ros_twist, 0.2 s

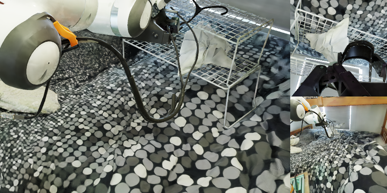R 685 -440 392, 56 -34 -76, 44 90 -8, 55. Camera -371 -356 898, 81 -2 -58, -2 -100 0

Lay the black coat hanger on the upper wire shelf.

twist: {linear: {x: 0.097, y: -0.089, z: -0.008}, angular: {x: 0.05, y: 0.08, z: -0.26}}
gripper: {position: 0.014}
